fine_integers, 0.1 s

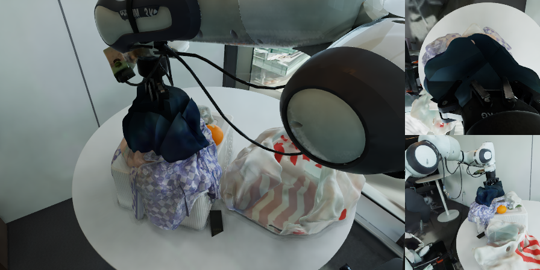R 685 242 286, -2 0 -100, 100 7 -2, 60. Camera 77 340 706, 72 -27 -64, -35 -94 0
68549,24239,28620,-21322,-22875,198,5959

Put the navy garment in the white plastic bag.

68915,23865,33527,-21480,-22903,92,2214
